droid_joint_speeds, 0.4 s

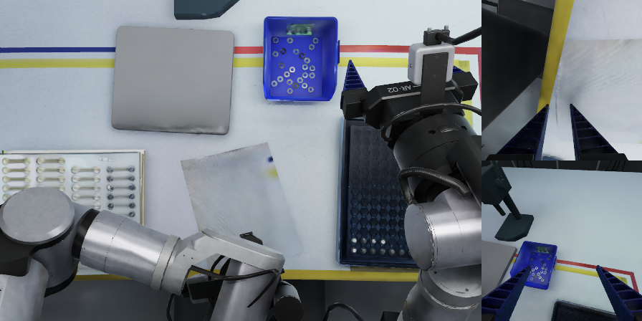R joints -11 -8 -6 -137 -14 87 -92, 440 -218 226, 79 12 -60, 15 -99 -1, 103. L joints -56 18 -87 -112 48 86 -124, 109 -32 19, -10 0 -100, 96 25 -10, 34. Camera 288 -23 848, 2 2 -100, 0 -100 -2

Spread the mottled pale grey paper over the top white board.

[0.00, 0.00, 0.00, 0.00, 0.00, 0.00, 0.00, 0.00, 0.01, 0.00, -0.02, 0.03, -0.01, -0.03, 0.02, 0.67]
